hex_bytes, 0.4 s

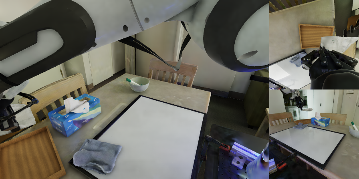R -374 309 334, -16 96 22, -63 -27 73, 9. Camera 508, 0 47 88, 100 0 0

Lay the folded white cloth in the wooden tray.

83B64CA3A8AF7F67F2FFF
